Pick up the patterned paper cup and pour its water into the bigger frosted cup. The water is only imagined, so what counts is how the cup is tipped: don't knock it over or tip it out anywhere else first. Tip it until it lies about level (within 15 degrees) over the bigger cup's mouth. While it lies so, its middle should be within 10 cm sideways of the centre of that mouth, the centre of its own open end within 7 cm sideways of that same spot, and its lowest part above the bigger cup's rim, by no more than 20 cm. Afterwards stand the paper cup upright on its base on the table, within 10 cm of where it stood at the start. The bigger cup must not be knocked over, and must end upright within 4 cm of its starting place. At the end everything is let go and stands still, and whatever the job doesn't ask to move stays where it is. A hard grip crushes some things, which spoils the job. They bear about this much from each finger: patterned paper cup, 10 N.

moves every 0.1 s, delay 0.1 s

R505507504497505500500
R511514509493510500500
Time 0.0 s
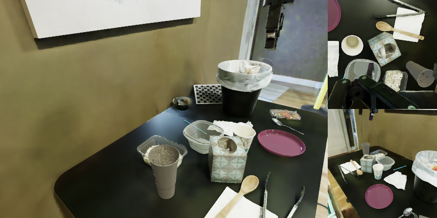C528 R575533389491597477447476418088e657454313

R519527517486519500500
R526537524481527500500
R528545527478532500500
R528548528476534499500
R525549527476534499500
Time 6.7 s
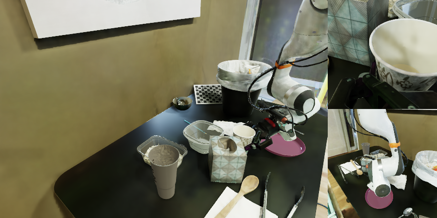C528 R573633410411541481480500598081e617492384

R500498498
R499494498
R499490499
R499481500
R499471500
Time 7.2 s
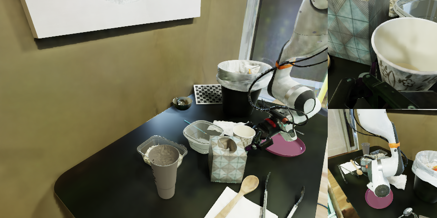C528 R573633409411541481480500598081e617491383

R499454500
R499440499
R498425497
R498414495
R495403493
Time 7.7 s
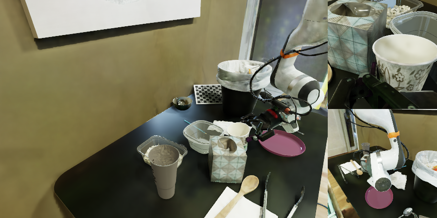C528 R572617411410540482480498598081e621480374

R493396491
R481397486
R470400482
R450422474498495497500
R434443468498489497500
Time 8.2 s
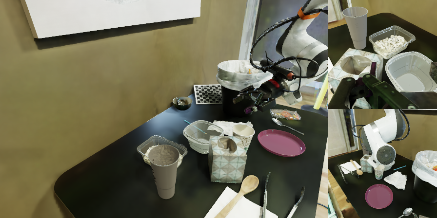C528 R565586410410539482479498598081e629463355

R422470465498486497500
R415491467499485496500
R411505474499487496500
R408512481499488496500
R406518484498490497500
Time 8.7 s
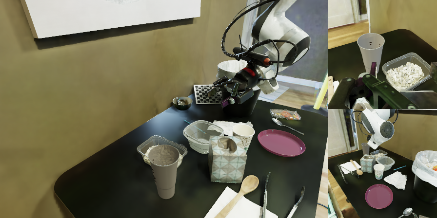C528 R532574394415539465461497592081e624460345

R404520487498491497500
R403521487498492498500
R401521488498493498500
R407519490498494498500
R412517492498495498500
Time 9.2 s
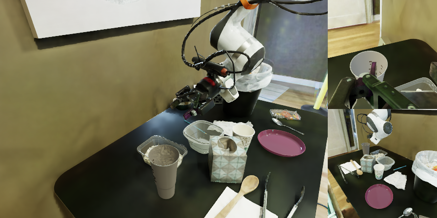C528 R502579385420540456451498587081e610467350

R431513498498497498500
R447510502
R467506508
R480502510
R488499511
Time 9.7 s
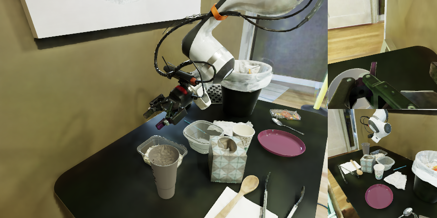C528 R483584381423541451446499584081e598476353

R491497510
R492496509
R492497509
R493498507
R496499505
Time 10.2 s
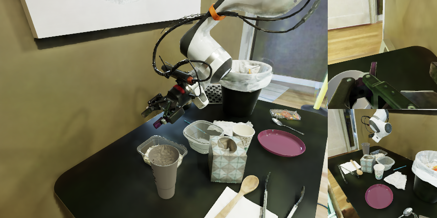C528 R481583383422541452447499585081e597477353

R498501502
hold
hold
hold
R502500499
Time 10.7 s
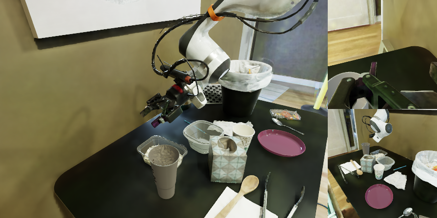C528 R480584384422540452448501586081e597478354

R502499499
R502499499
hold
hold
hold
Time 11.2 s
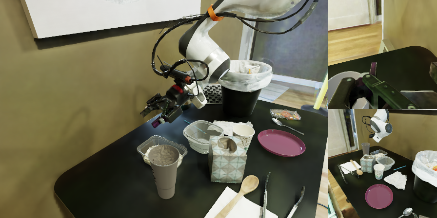C528 R480584384422541452448500585081e597478354

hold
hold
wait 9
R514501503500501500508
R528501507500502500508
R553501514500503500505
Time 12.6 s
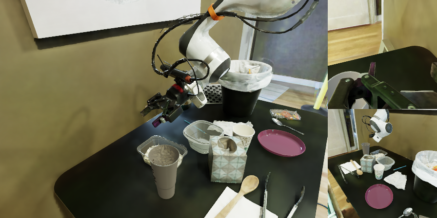C528 R481584384422541452448501585086e598477354

R574500519501504501500
R588498520501504502500
R594495519501503503500
R595495516501503503500
R593495515501504504500
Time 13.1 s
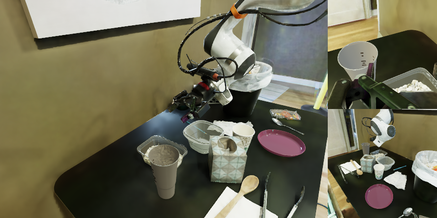C528 R507586394420543458454502589089e608471355

R590496514501504504500
R589498514501504504500
R587500515501504504500
R586501516501504504500
R585504517502505505500
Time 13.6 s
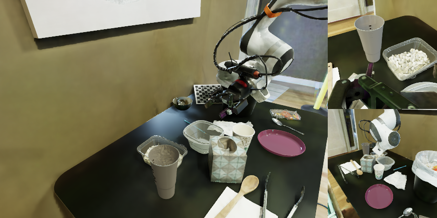C528 R542589402418544463460503592089e620466356

R583507518502505505500
R582512519502506505500
R581516520502506504500
R578525521502506504500
R575534522502507504500
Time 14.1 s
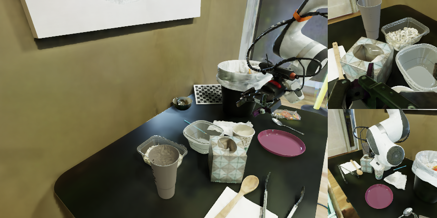C528 R574593410415543471469502595089e629466361

R566548520501507504500
R558560520501507504500
R539564517502504503500
R523565516502502503500
R505553514503501503500
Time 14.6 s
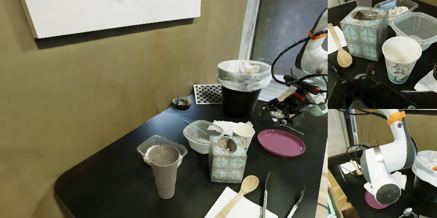C528 R599610414412543481480503598089e633475373

R493542512503500504500
R486527510503499504500
R484517510503499504500
R486510510504500504500
R488506510504500503500
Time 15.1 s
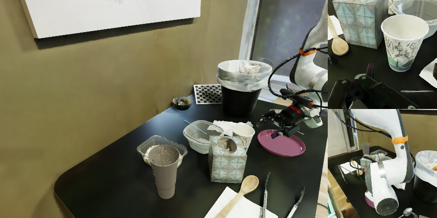C528 R597622414412542480479504598089e631485382

R492505509504501503500
R495505509504501503500
R497505509504501502500
R497505508504500502500
R497505508504500502500
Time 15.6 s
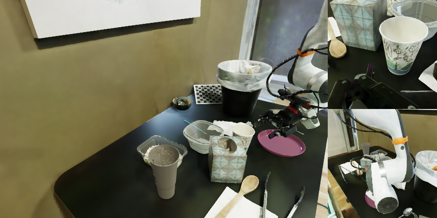C528 R595622414411542480480504598089e630485383

R497505508504500502500
R498505507503500502500
R498504504
R499503502
hold
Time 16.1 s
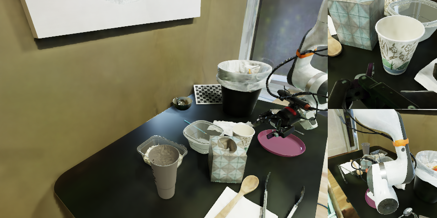C528 R595624416411541482480500598089e630487384

hold
R501498501
R502497500
R501498500
R501498499
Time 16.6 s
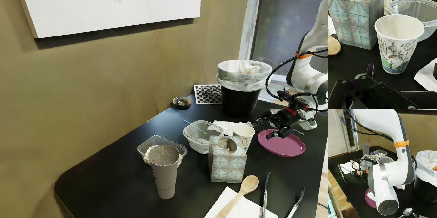C528 R595624416410540481480500598089e629488384

R500498499
R500498499
R500498499
R500498499
R500498499
R500498499
R500498499
R500498499
R500498499
R500498499
R491505497
R483511495
R471518492
R462524491
R460528490
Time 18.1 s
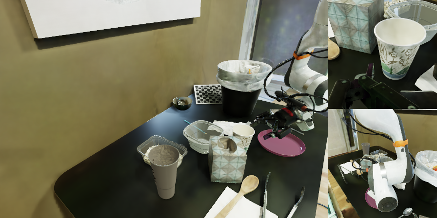C528 R590624415410539481480500598089e627488384

R461528490
R469524492
R476520495
R483516498
R486514500
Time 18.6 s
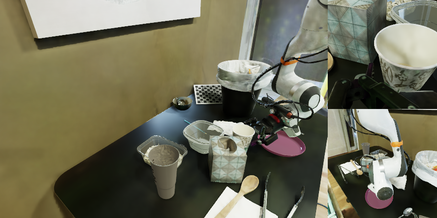C528 R577629411410539480479501598089e622490384

R490513501
R491513500
R494513501
R496512501
R498512501502501498492
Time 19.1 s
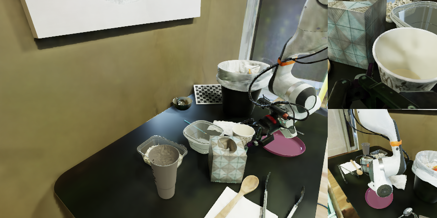C528 R573629411410539481479501598089e620490384

R499512501502501498492
R499512501502500498495
R498512500
R498510500
R499508500
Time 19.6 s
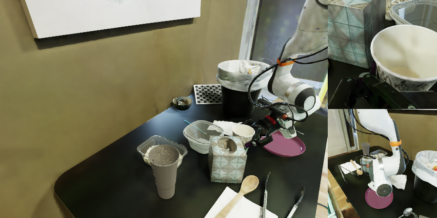C528 R573631411411541481480500598081e620491384

R500505501
R501503503
R500501504
R500500504
R500499503
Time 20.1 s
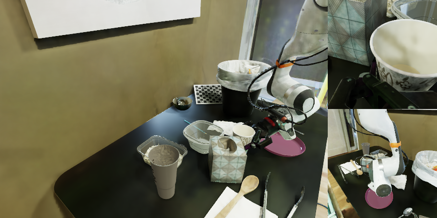C528 R573633411411541481479500598081e620492384

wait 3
R501495500
R500491500
R500484499
R499477499
R500470499
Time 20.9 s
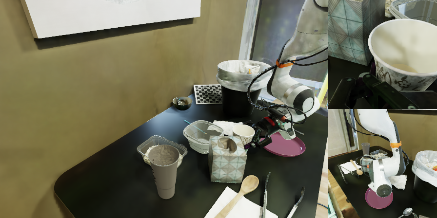C528 R573632412411541482480499598081e620491384

R500466497
R502470494
R503477492
R505483490497500499500
R505487490497500499500
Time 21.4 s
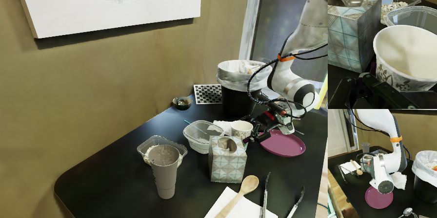C528 R572626414410540483480497598081e621487382

R505489490497500499500
R505489491497500499500
R504489493
R502491496
R500494497
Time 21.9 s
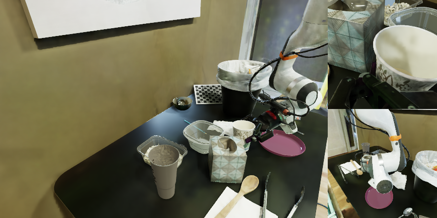C528 R573624412410541482480499598081e622486381

R499498498
R499501499
R499503500
R499504500
R499504500
R499504501
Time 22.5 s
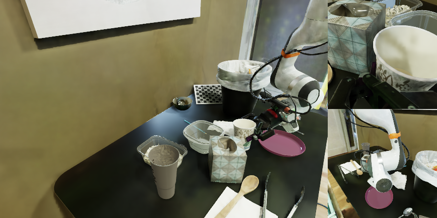C528 R573622411410540482480500598081e622484379

R500503501
R500503501
R500503502
R500503501
R500503501
R499503502
R499502502
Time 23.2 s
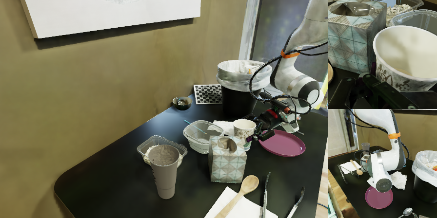C528 R573623411410541482480500598081e622484379

R499501503
R499500503
R499500502
hold
hold
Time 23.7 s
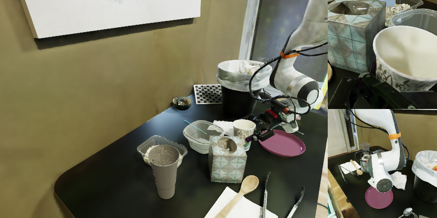C528 R573623411411541482480500598081e622484379

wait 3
R499490500
R499480500
R499453500
R499427499
R497404495
R495390490
R481391481
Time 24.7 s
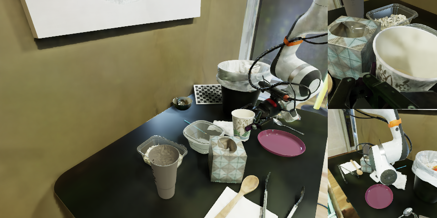C528 R571608415410540481479500598081e625475371

R469399474
R448425465500495499500
R433450458500488498500
R422476456500485497500
R417495460500485497500
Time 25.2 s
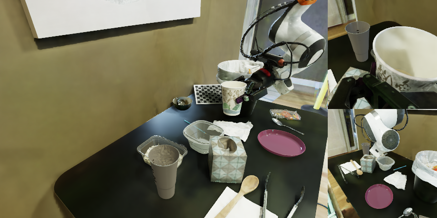C528 R553577408411539476474500596081e630460349

R414506467501487498500
R412511474500489499500
R410515478500491499500
R409517481500492499500
R407518482500493499500
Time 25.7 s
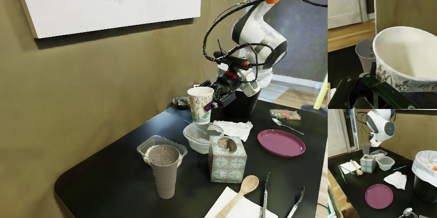C528 R521577393418540460457500590081e619463349

R406517482500494500500
R412516484500495500500
R418515487500496500500
R437512493
R453508499500499500500
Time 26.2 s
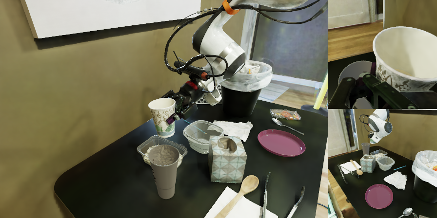C528 R489582383422541453448500585081e603472353

R473505505
R486502508
R493500509
R496499507
R497498506
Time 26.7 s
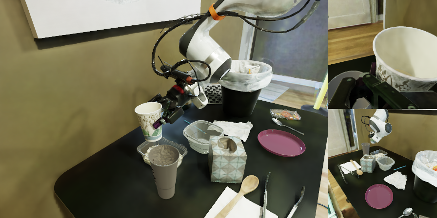C528 R480584382423541452447500585081e598477355

R498499505
R499499503
hold
hold
hold
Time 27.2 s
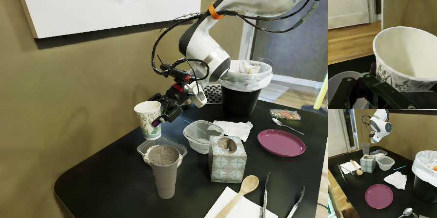C528 R480583384422541453448500585081e598478355

hold
hold
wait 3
R502499498504500503500
R503498497509500506500
R505495493518499512500
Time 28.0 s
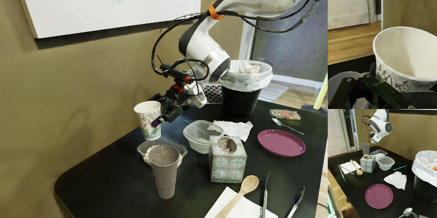C528 R480583384422541453448499585081e598477355

R509493489525499516500
R514492485530499518500
R518489482532500519500
R520488482534500519500
R521488482535499519500
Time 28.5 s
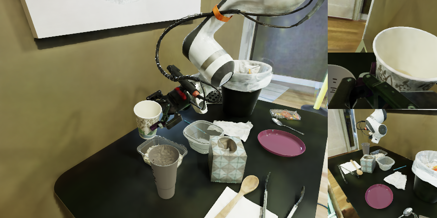C528 R478583382413536465453464580081e599475353

R521489482535499518500
R520489483535500518500
R519489484535500519500
R518488484535499520500
R518488485534499520500
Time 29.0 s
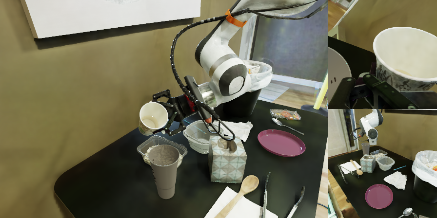C528 R481581378406527479466425557081e602471349

R517488487534499520500
R516489488535500521500
R516489490535500521500
R515492492533501519500
R513495493531501518500
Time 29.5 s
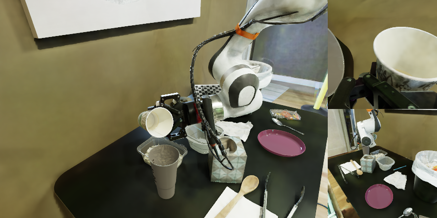C528 R484578374402510485487403522081e602471349

R510497495524501514500
R508498496519501511500
R507498497513501507500
R506497498509501504500
R506497498506501503500
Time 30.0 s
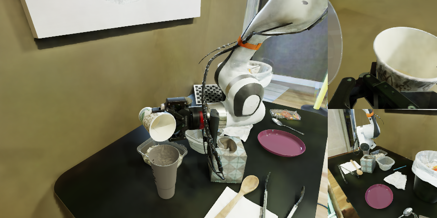C528 R485578373401500486500400500081e600474351

R506496498505501502500
R506496498504501502500
R506497498504501502500
R506497498503501502500
R505497498
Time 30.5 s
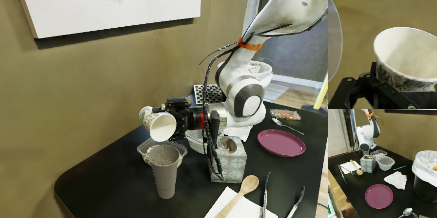C528 R486578373401498487502400497081e600474351

R504497499
R502497499
R501497500
R501497500
R501498500
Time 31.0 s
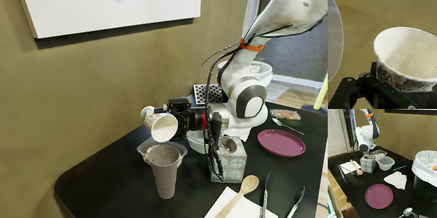C528 R487578373401498487503400495081e600473350

R500499500
hold
hold
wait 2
R499501501494500496500
R498502502489500492500
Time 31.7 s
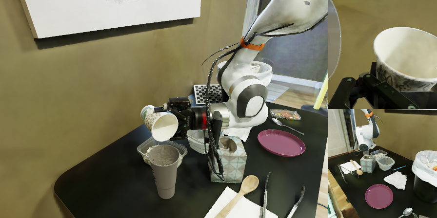C528 R487577373401497487503400495081e600473349

R497502504479500486500
R495500505471499481500
R492499506466499478500
R490498507464498477500
R489500509463498477500
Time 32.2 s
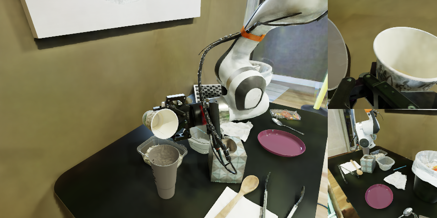C528 R487578374402511487486404525081e603470347

R489503510462499476500
R488507512462499476500
R488509513462500475500
R487510516463500475500
R486512518463501475500
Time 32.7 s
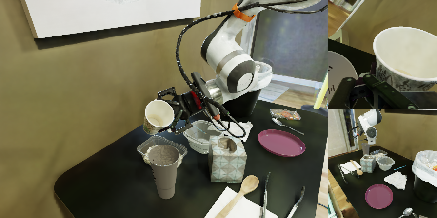C528 R485578376409531473459438566081e605468346

R490514521463501476500
R495517524463502476500
R512515528467503479500
R527511531471503482500
R550505534478505488500
